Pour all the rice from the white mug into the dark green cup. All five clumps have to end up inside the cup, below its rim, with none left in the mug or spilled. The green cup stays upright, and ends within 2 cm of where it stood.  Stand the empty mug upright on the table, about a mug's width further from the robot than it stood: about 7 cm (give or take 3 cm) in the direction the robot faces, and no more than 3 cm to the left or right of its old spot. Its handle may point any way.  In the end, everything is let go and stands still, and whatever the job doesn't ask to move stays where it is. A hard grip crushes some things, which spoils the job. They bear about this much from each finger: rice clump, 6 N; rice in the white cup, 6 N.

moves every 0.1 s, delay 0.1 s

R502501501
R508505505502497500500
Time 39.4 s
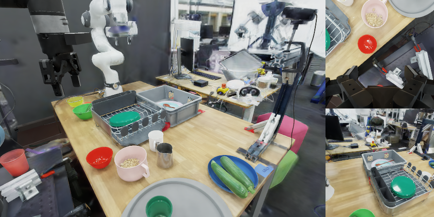C526 R431543366496600501497501400085

R516510510504494500500
R527518516506489499500
R538526522509484498500
R548535527512480497500
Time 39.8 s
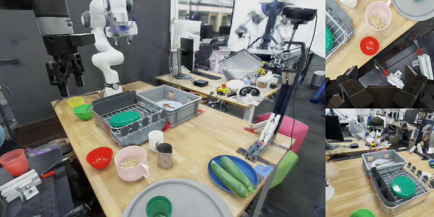C526 R436545369497600504503504400085

R557543532514476496500
R563551535516472495500
R568557536517469493500
R570563537518466491500
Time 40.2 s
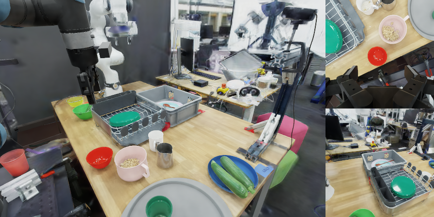C526 R450554377499599516524515404085

R570567536519464488500
R568570534519463486500
R564572532520463483500
R559573529519463481500
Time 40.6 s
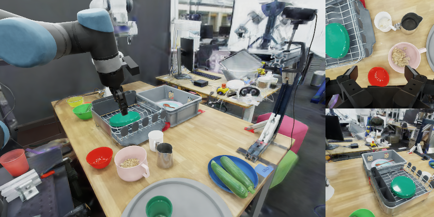C526 R467570386502595531553525419085

R553572526519463479500
R547570523518464477500
R540567520517465476500
R533563517515468476500
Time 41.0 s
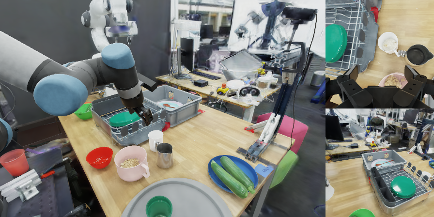C526 R481586392507588547579524443085

R525558514514470476500
R519552511512473477500
R513545508511477479500
R509538506509481482500
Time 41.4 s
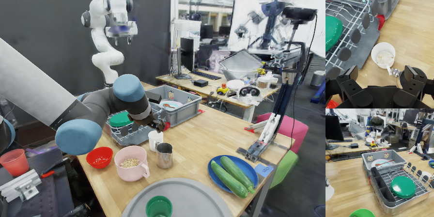C526 R488599396511580559594511467085

R505530504507485485500
R502522503505489489500
R500515501503493493500
R498510500502496497500
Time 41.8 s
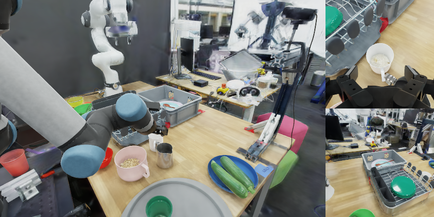C526 R490605397513575565598501479085

R498507500
R497505499
R497504499
R498503499
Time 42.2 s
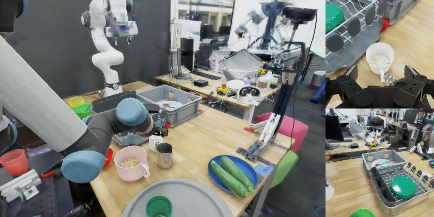C526 R489606397513574566598500481085

hold
hold
hold
hold
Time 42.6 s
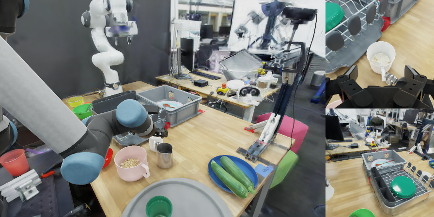C526 R489607397513574566598501481085

hold
R503507509499499500500
R509526530499498500500
R512546551500496499500
R511552558500495499500
R508543548500496499500
R504529533500497499500
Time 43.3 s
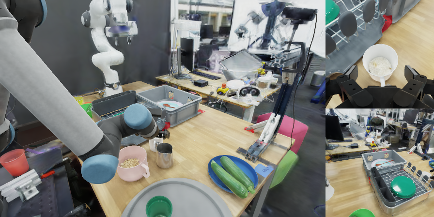C526 R491617407511574566599501483085

R502516519
R502507510
R501503506
R501501504
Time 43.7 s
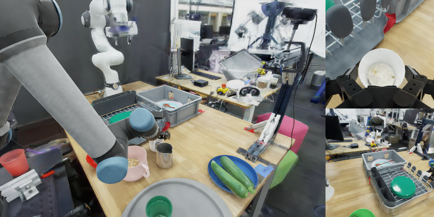C526 R492621412510574566599500485085

R501500503
hold
hold
hold
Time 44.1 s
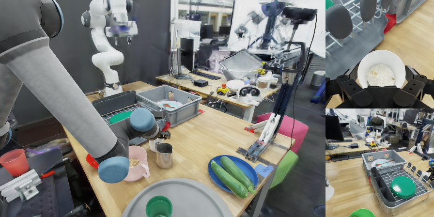C526 R492621413510574566599500485085

hold
hold
R500499499500500500460
R500499499500500500460
R500499499500500500460
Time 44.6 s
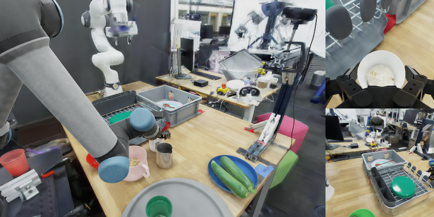C526 R492621413510574566599500485085

hold
R500499499500500500468
R500499499500500500470
R500499499500500500471
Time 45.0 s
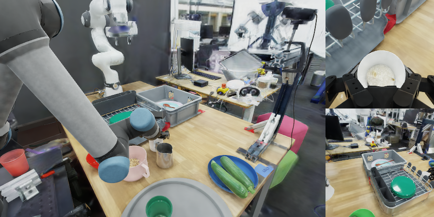C526 R492621412510574566599500485069

R500500499500500500471
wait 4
R498499502500504500490
R495498504500508500490
R495493504500511500490
R495488504500514500490
R497470503500515500490
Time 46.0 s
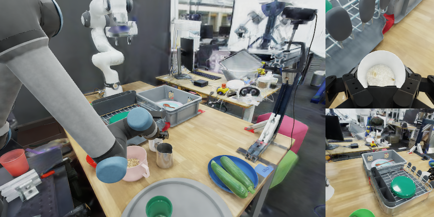C526 R491620413514574565598500479069

R498454502500515500490
R500439497493513502490
R500430491485510505490
R501431480478507508490
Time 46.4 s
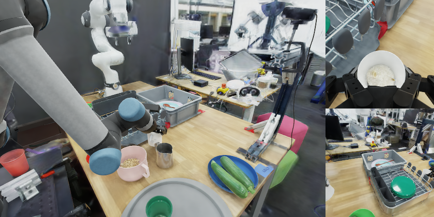C526 R491609412521576561594500467069

R501433470473504510490
R501444468474502509490
R500454469477501508490
R500468478484500505490
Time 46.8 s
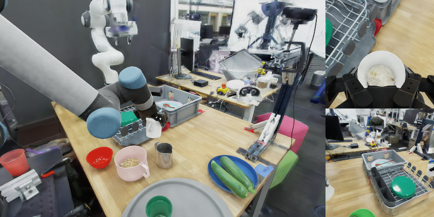C526 R492595405516589543593501464069

R500479486490500503490
R500488493494499502490
R500493498
R501496500
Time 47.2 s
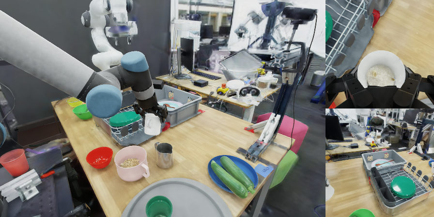C526 R491591402513593535593501464069

R501497501
R501497502
R501498502
hold
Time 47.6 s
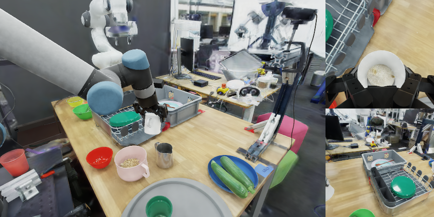C526 R491590402513593534593500464069

hold
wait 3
R504503489498501500490
R513508459492502500490
R523514416483503500490
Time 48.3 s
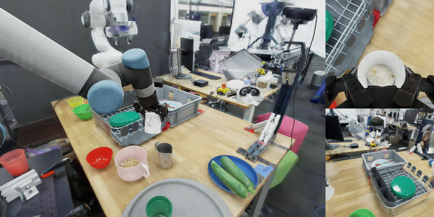C526 R492590401513593534593500464069

R528519366473504503490
R523516380476504503490
R517515349470503507490
R508510385477502506490
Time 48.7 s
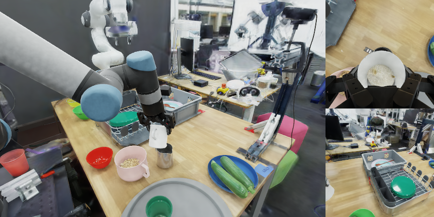C526 R499593374513598515592493462069

R500508357472502510490
R496505390479501509490
R487502366475501513490
R486501398481500511490
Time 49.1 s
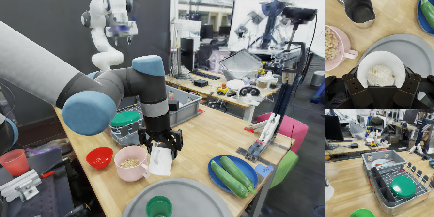C526 R500595344507600494592492462069

R478498383479500515490
R472495385480499516490
R473494400483499515490
R478495426488499512490
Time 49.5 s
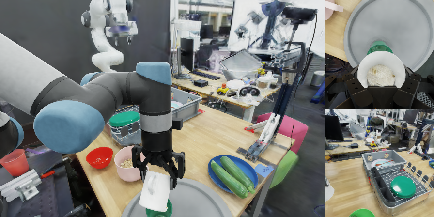C526 R495594317496597477593496464069

R484497454493500508490
R489499475496500505490
R493500487498500503490
R496500494
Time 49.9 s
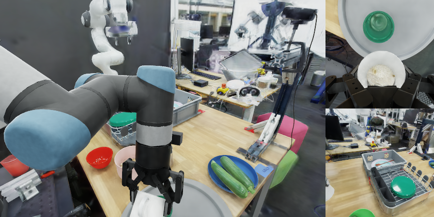C526 R492593306490595472593499464069

R497500496
R497501498
R498500499
hold
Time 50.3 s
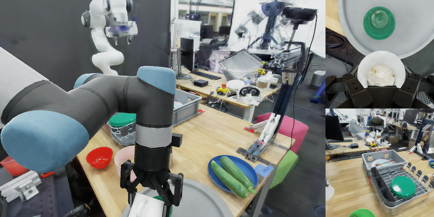C526 R491593305489595471593500464069

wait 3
R501506502494500502490
R501511504487500505490
R501512504487500505490
R502515505483500506490
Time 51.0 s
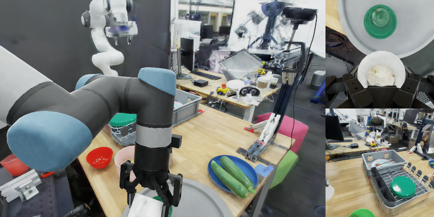C526 R491595305486593466593500464069

R503517506481500507490
R503517506481500507490
R503518507479500507490
R504519508477500508490
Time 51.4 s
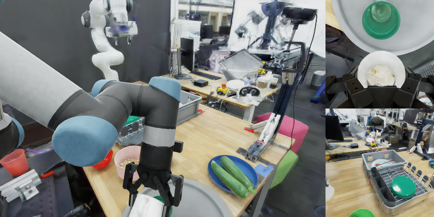C526 R491599307480585450593500464069

R504517508480500507490
R504516509477500508490
R505515510475500509490
R505511510475500509490
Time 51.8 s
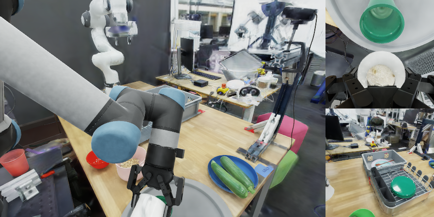C526 R491602308475574438593500463069

R505507510475500509490
R505504509478499508490
R505501507481499507490
R505500506483499506490
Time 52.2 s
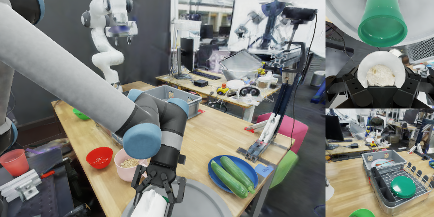C526 R492603310470558425593500463069

R504500506485499506490
R504499506486499505490
R504499506486500505490
R504499506486500505490
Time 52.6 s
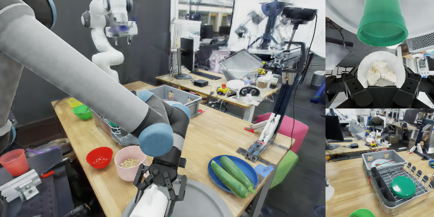C526 R492603311468547418593500463069

R504500506486500505490
R504500506487500505490
R504500506487499505490
R504500506487499505490
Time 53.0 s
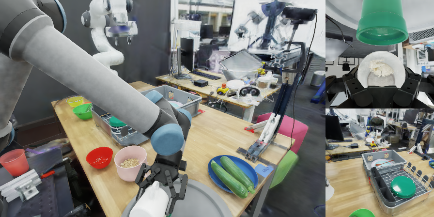C526 R493602312466536413593500463069

R503500506487499505490
R503501506487499505490
R503501506487500505490
R503502505490500504490
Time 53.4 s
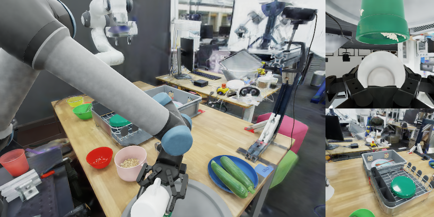C526 R493602313465525410593500463069

R503502504493500503490
R503501503504499498490
R503499504514499494490
R503498504522499491490
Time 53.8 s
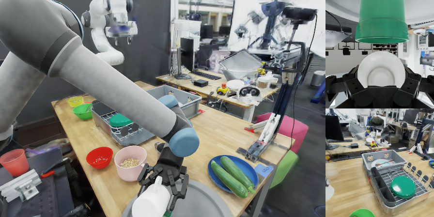C526 R493602313464522409593500463069

R502496504528499489490
R503493507531500488490
R504490510532499487490
R507485518533499487490
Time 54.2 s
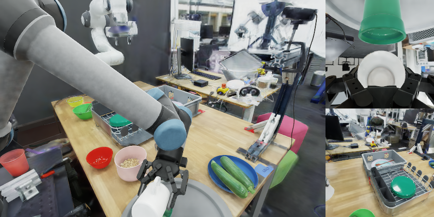C526 R494601315467545417593500463069

R509481524533499487490
R512476534533499487490
R514472542533499486490
R516468552534500486490
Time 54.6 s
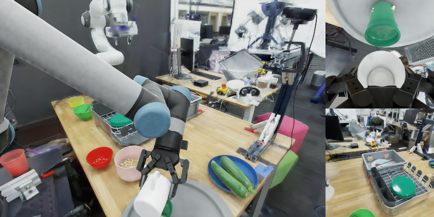C526 R496596321473569433593500463069

R518464559534500486490
R519461563534500487490
R521459566533500487490
R522457568533499486490
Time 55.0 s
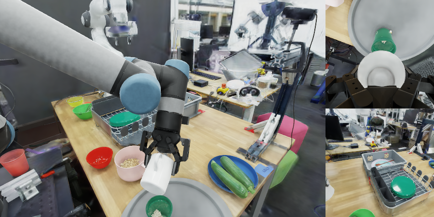C526 R499588335482588455593501463069

R522456569533499486490
R523455569533499486490
R523455570534499486490
R523454570534500486490
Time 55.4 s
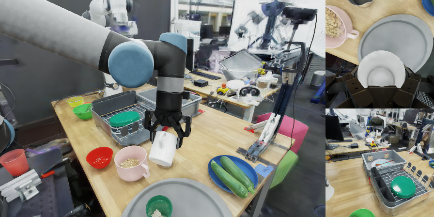C526 R504579351492598481593501464069

R523454570534500486490
R521456565534500486490
R520458561533500486490
R516468544525500489490
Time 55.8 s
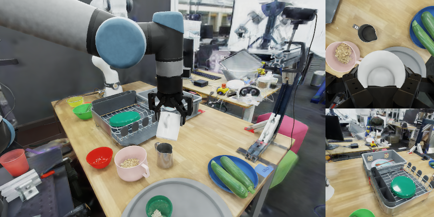C526 R509569367503600509593501463069

R511478529517500493490
R506487516510500496490
R504493508505500498490
R502496504
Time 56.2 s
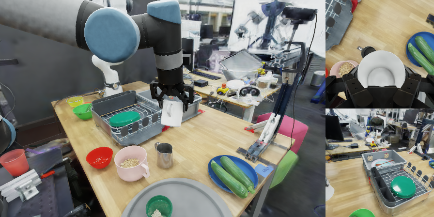C526 R511564374508597523593500463069

R502498502
hold
hold
hold
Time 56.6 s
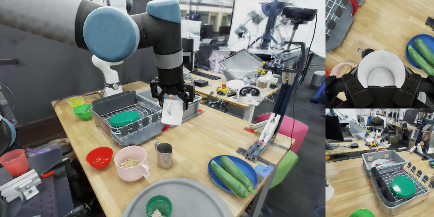C526 R511563374509597524593500463069

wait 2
R501503501
R505509507501500499490
R510520515503500497490
R515533526506501496490
R518547537508501495490
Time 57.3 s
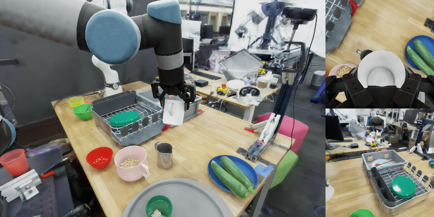C526 R513565376511596525593499463069

R519559548511501495490
R517569557513501494490
R513577564514501494490
R506582568516500494490
